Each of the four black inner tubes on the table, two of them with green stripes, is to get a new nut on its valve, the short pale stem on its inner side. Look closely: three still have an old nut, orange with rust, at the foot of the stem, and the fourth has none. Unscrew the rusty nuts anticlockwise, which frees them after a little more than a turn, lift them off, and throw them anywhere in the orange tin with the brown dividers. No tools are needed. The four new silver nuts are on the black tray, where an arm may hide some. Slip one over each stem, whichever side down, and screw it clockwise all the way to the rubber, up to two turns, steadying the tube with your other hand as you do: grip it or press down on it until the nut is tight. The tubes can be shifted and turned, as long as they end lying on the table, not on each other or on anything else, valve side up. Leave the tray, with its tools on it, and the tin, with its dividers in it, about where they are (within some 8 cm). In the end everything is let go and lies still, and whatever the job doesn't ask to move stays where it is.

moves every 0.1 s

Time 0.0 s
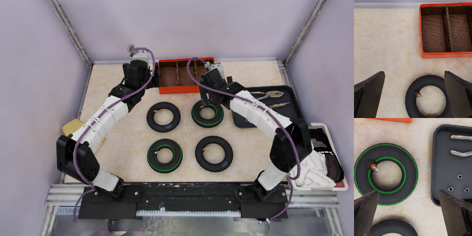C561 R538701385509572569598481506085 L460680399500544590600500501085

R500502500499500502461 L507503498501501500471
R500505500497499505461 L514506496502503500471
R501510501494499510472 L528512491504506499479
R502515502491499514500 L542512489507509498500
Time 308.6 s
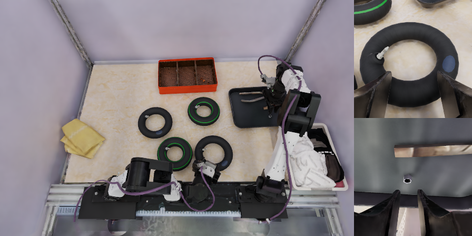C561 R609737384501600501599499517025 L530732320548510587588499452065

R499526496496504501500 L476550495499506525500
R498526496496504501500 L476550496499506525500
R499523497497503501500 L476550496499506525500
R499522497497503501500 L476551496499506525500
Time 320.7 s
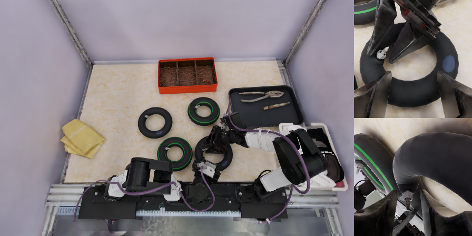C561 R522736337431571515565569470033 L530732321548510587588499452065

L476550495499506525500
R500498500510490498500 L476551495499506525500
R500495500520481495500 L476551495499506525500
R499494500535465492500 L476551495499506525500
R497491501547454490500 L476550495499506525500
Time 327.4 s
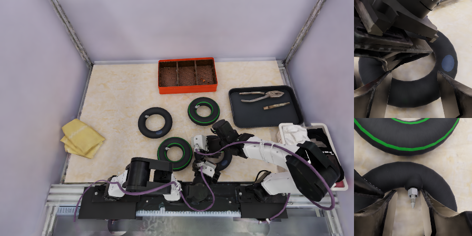C561 R520736333432572511496481598034 L530732321548510587588498452065

R498492504509496500500 L476550495499506525500
R498493504507497500500 L476550495499506525500
R499494504506498500500 L476551495499506525500
R500497503503499500500 L476551495499506525500
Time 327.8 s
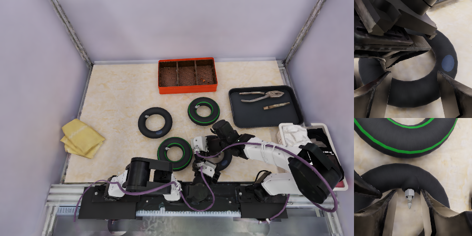C561 R519735334431571513492475597034 L530732321548510587588498452065

L476551495499506525500
L476550495499506525500
L476550495499506525500
R500500500500501500467 L476551495499506525500
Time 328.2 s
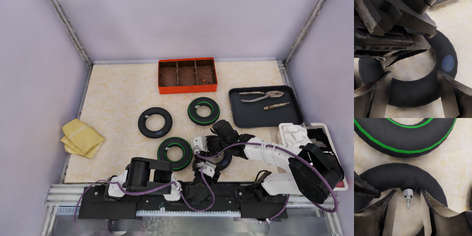C561 R519734334431571513492474596034 L530732321548510587588498452065

R500500500500501500467 L476551495499506525500
R500500500499501500478 L476551495499506525500
R500500500499501500489 L476551495499506525500
R500500500499501500489 L476551495499506525500
R500500500500501500489 L476551495499506525500
R500500500490509502490 L476551495499506525500
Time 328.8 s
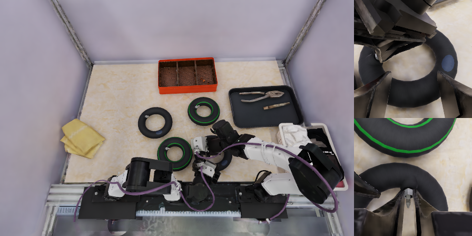C561 R519735334431571513492474596012 L530732321548510587588498452065

R500500501480517504490 L476550495499506525500
R501500503465532506490 L476551495499506525500
R500500503452543509490 L476551495499506525500
R501501504443551510490 L476551495499506525500
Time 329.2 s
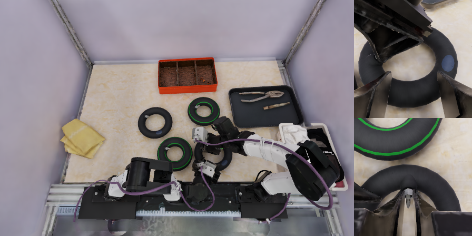C561 R520735335430570513520502598012 L530732321548510587588498452065

R502501504440556510490 L476551495499506525500
R503502503438558509490 L476550495499506525500
R504503503438559509490 L476550495499506525500
R504504502437559509490 L476551495499506525500
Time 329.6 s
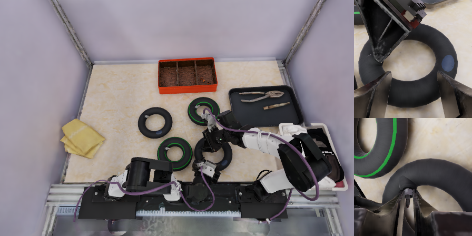C561 R520735336429570512558547566012 L530732321548510587588498452065

R504504502437559509490 L476551495499506525500
R503504501443553508490 L476551495499506525500
R503504500450547507490 L476550495499506525500
R502502500465532505490 L476550495499506525500
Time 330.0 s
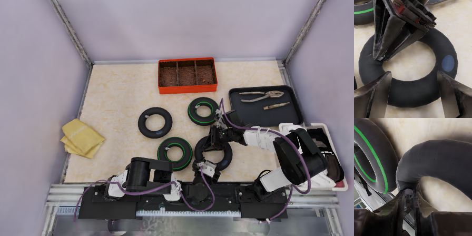C561 R521736336431571513571570492012 L530732321548510587588498452065

R501502500478519504490 L476550495499506525500
R500501499487510503523 L475551495499506525500
R500501499492505502523 L475551495499506525500
R500501500495503502521 L475550495499506525500
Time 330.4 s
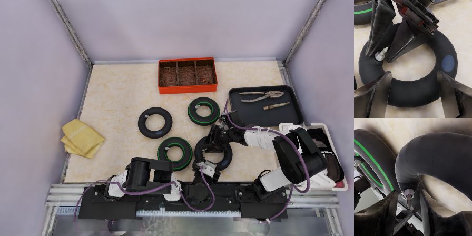C561 R521736337431572513568569476032 L530732321548510587588498452065

R501502499496501502500 L475550495499506525500
R501502498497500501500 L476551495499506525500
R500502497 L475551495499506525500
R500501497 L475551495499506525500
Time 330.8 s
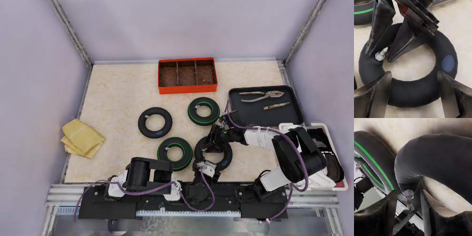C561 R521736337431571512567569473033 L530732321548510587588498452065

R497500498509489498500 L476550495499505525500
R496499498519480496500 L476550495499506525500
R495497499535465494500 L475550495499506525500
R494495501547454492500 L475551495499506525500
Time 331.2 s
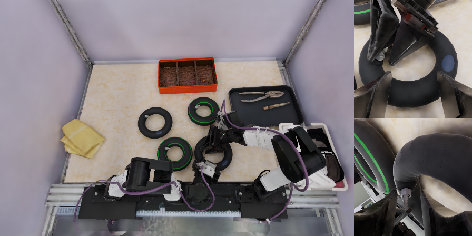C561 R521737335430571510570570488033 L530732321548510587588498452065

R494492504557446491500 L475551495499506525500
R495490506562443490500 L476551495499506525500
R497490507565441490500 L476550495499506525500
R498489508567441490500 L476550495499506525500
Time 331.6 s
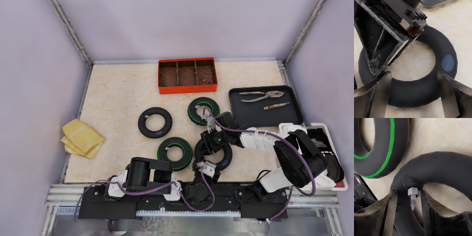C561 R519737333430571507562556555033 L530732321548510587588498452065

R499490509567441491500 L475551495499506525500
R499492508568440491500 L476551494499506525500
R501495506561446491500 L476551494499506525500
R501497505554452492500 L476550494499506525500
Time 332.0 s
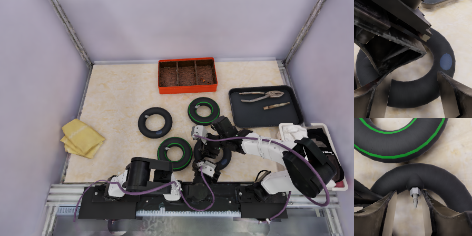C561 R519735332430571508514502599034 L530732321548510587588498452065

R501497506538468494500 L475551494499506525500
R500496507525480497500 L476551494499506525500
R499494508516490499500 L476551494499506525500
R498494507511494500500 L475550495499506525500
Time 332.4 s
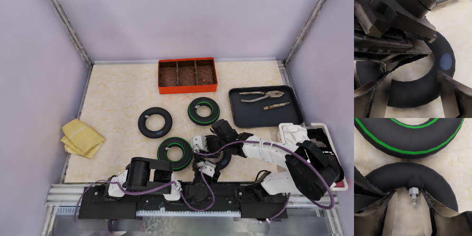C561 R519736333431572508493482598034 L530732321548510587588498452065

R499494506509497500500 L475550495499506525500
R499495505507498500500 L476550494499506525500
R499495504506499500500 L476551494499506525500
R499496503504500500500 L476551494499506525500
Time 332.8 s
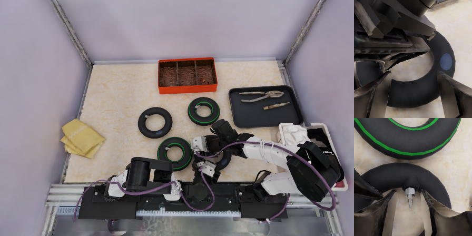C561 R519735334431571511490476597034 L530732321548510587588498452065

R500498502 L475550494499506525500
L476551494499506525500
L476550494499506525500
L475550495499506525500
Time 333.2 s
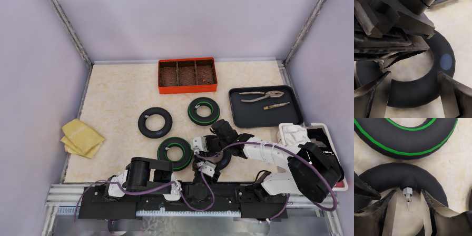C561 R519734334431571512490474596034 L530732321548510587588498452065

L475551494499506525500
L476550494499506525500
R500501499499500500466 L476550494499506525500
R500501499499500500466 L475550495499506525500
R500501499499500500478 L475551495499506525500
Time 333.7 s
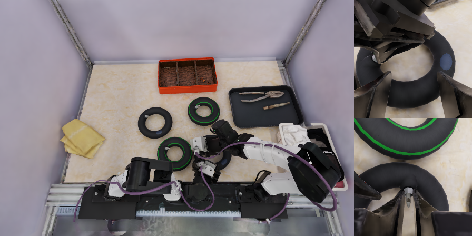C561 R519735334431571512490474596012 L530732321548510587588498452065

R500500499499500500489 L476551494499506525500
R500500499499500500489 L476550494499506525500
R500500499499500500489 L476550494499506525500
R500500500490506501490 L476550494499506525500
R501500501480513502490 L476551494499506525500
R501500502464528505490 L476550494499506525500
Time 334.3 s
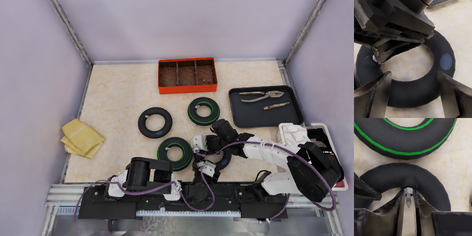C561 R519735334431571512493477597012 L530732321548510587588498452065

R501500503451541506490 L475551494499506525500
R502500503444551506490 L475550495499506525500
R504501504440556505490 L475551495499506525500
R505501504439558505490 L475551495499506525500
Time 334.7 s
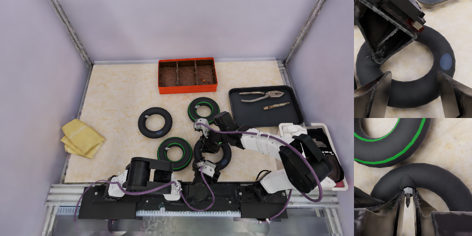C561 R519735335429570507538530588012 L530732321548510587588498452065

R505502504437560505490 L476550494499506525500
R506502503437560504490 L476551494499506525500
R505503502436561504490 L475551494499505525500
R505503501442555504490 L475551495499505525500
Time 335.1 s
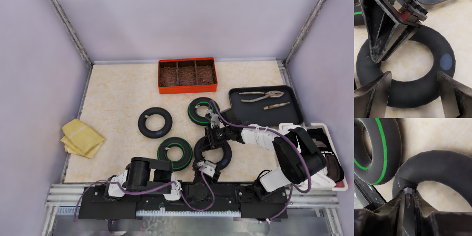C561 R520735336429570508569566529012 L530732321549510587587498451065

R504502500448548504490 L474551495499505525500
R503502500464533503490 L474551495499505525500
R502501499475522502490 L474551495499505525500
R500500499484513501523 L474551495499504525500
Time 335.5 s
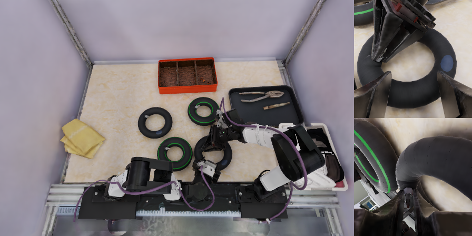C561 R521736336430571508570570490013 L530732321549510587587498451065

R500500499488509501523 L474551495499504525500
R500500499491507501521 L474551495499504525500
R501501499493504501500 L474550496500504525500
R501502498495502500500 L474551496500504525500
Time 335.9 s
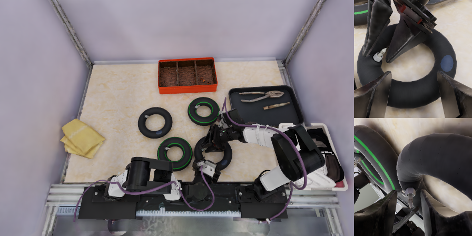C561 R521735337430571508568570478034 L530732321549510587587498451065

R501502498 L474550496500504525500
R500501497 L474551496500504525500
R496500498510489499500 L474550496499504525500
R493499500521479498500 L474551496499504525500
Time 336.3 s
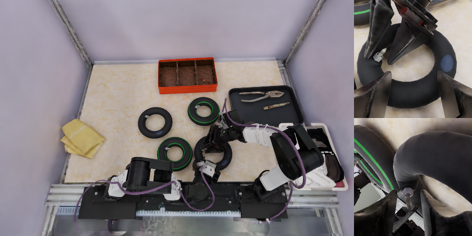C561 R521736336430572507569569478034 L530732321549510587587498451065

R492497501536464496500 L474551496500504525500
R491495502549452495500 L474551496500504525500
R492493506559445495500 L474550495499505525500
R495493507564442495500 L474551496499504525500
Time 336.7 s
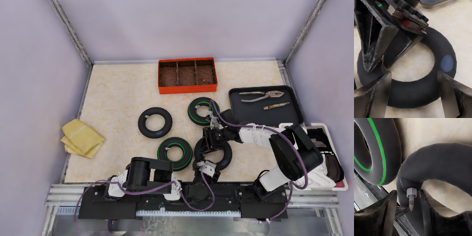C561 R519737333430571502568566532034 L530732321549510587587498451065

R497492507567441495500 L474551496499504525500
R497490509568440495500 L474551495499504525500
R497490510569440496500 L474551495499505525500
R497492509570438496500 L474551495500505525500
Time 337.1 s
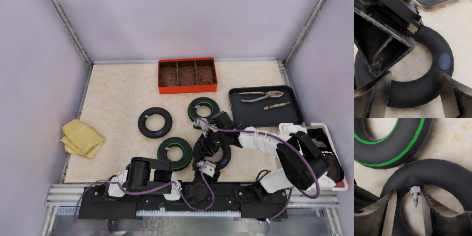C561 R518735333431572503541535584035 L530732321548510587587498452065

R498496506562444496500 L474551496500505526500
R500499504555451496500 L474550495500505525500
R499498505538467497500 L474550496499505525500
R497496506526479499500 L474551495499505526500
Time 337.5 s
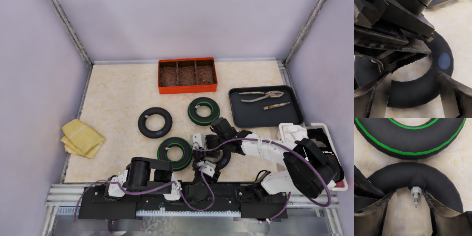C561 R519736332431573504493487599035 L530732321548510587587498452065

R496495506516488500500 L474551495500505526500
R496494506512493501500 L474551495499505526500
R496494506510495502500 L474550495499505525500
R496494505508497502500 L474551496499505526500
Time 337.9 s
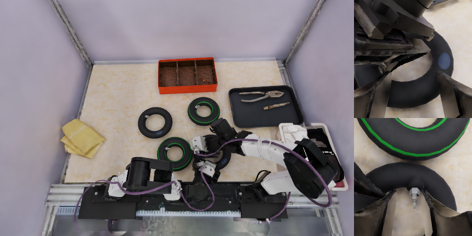C561 R519736333431573505486480597035 L530732321548510587587498452065

R497495505507498501500 L474551495499505526500
R497495504505499501500 L475550495499505526500
R499497503 L475551494499505526500
R501499502 L475551495499505526500
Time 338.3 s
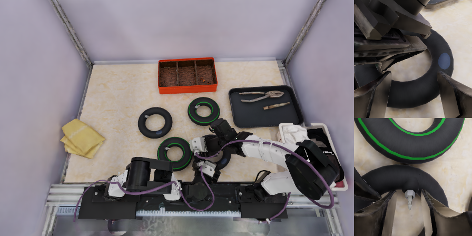C561 R517734334430571507484475595035 L530732321548510587587498452065

L474551495499505526500
R501501500 L474551495499505526500
L475551495499505526500
L475550495499505525500
L474551495499505526500
L475550495499505526500
L475550495499505526500
L475551495499505525500
L475551494499505525500
L475551494499505526500
L474551495499505526500
L474550495500505526500
L474551495500505526500
L474550495499505526500
L474550496499505526500
R500501499499500500466 L474551496500505526500
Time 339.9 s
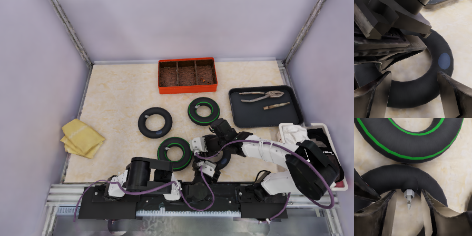C561 R518734334430571508484474595029 L530732321548510587587498452065

R501501499499500500465 L474551495499505526500
R500501499499500500477 L475551494499505526500
R500501498499500500488 L474550495499505525500
R500501498499500500488 L474551495499505525500
R501501498499500500488 L474551495499505525500
R501501500488510500490 L474550495499505525500
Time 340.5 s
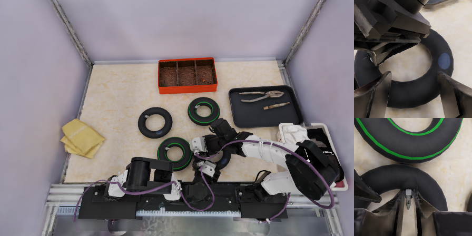C561 R517734334430571508484474595013 L530732321548510587587498451065

R500501502477520501490 L474551495499505526500
R500500500500500500490 L474551495499505525500
R500500500500500500490 L474551495499505526500
R500500500505496499490 L474551495499505526500
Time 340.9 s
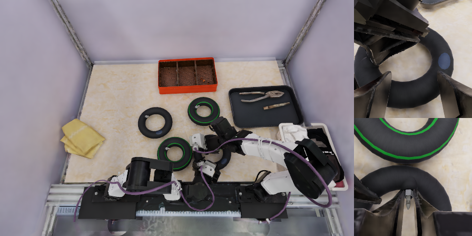C561 R517734334430571507491481598013 L530732321548510587587498451065

R501500501504498499490 L474550495499505525500
R501500501504498499490 L474550495499505525500
R501500501504498499519 L481538496500503519500
R501500501504498499519 L487525498500502513500
R506496500504498499518 L493513499500501507500
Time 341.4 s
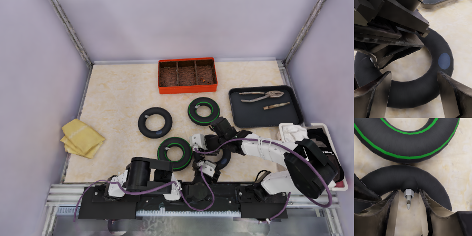C561 R518734334430571507491481598029 L530732321548510587587498451065

R509491500504498500500 L499502500500500501500
R518480499503499500500 L499496499
R526473499 L499491498
R537464497 L497477496498501502500
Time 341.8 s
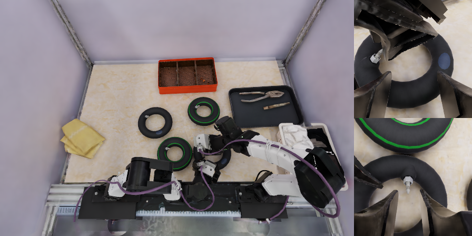C561 R523730334431572510491477597031 L530732321548510587587499451065

R541456494 L496464495497501503500
R537453493498496501500 L489448489493501504500
R531454491498495501500 L483443485490501505500
R524465488496494501515 L475455479489501507500
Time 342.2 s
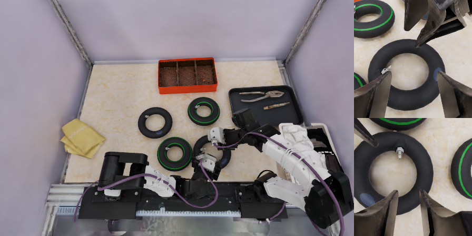C561 R535717336431571513493475597033 L529714320548514586588494452065

R520472486496494501515 L469472474489501510500
R514477488496495502511 L466495474491501513500
R508478491498495502500 L465507478493500515500
R503482493499496503500 L469509485495499512500
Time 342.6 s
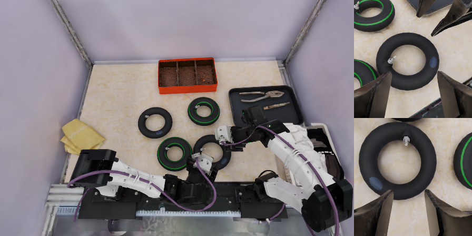C561 R541713333432573509490479597045 L523708313549525583586496450065

R500484496500497503500 L474504489496498508500
R499486498500498504500 L480499493498498504500
R497486500500498504500 L485496494
R496486501501498504500 L489495496
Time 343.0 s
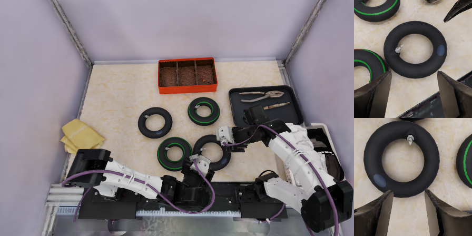C561 R541712332432573507489480597045 L518710311547530583587500450065

R495486502501499504500 L492494497
R496488502501499504500 L494493498
R496487502501499504500 L495492499
R496489502501499503500 L495491498
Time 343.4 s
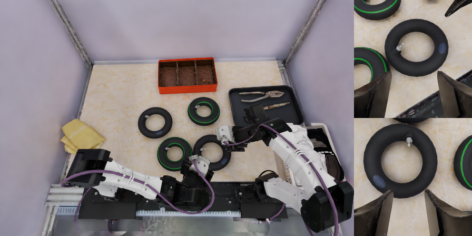C561 R541710332431572508489479597045 L517710310547531583587500450065

R497493501 L495491499
R499498499 L496493500
L498497501
hold
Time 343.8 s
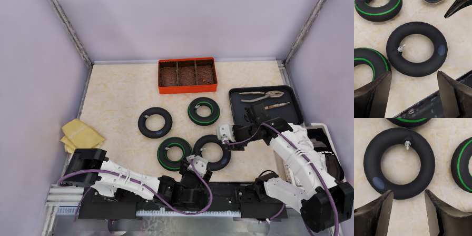C561 R540709332430571507488478597045 L516708310547530583587499451065

hold
hold
hold
hold
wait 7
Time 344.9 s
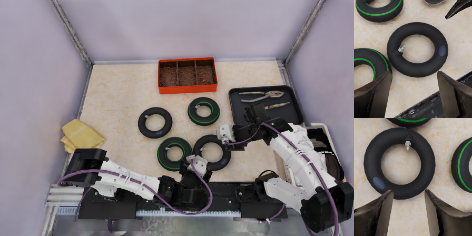C561 R540709332430571507488478597045 L516708310547529584587499452065

hold
hold
hold
hold
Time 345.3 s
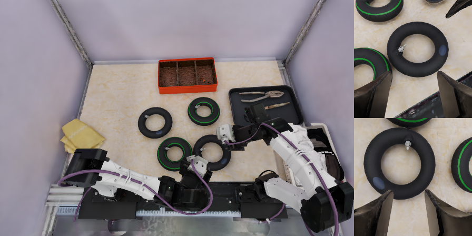C561 R540709332430571507488478597045 L516708310546529584587499452065

hold
hold
hold
hold
